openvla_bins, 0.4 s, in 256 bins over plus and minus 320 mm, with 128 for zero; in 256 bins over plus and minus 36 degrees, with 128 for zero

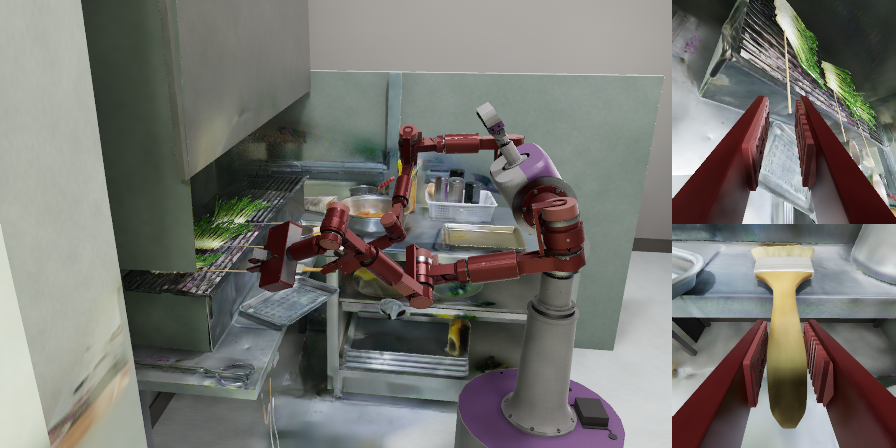R -38 164 2123, -86 42 29, 14 -35 93, 22. L -216 108 1542, -68 23 69, 12 -90 42, 16. Base. Camera 897, 0 -94 -34

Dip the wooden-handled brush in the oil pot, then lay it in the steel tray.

137 100 113 135 158 99 0 128 128 128 128 128 128 44 128 128 128
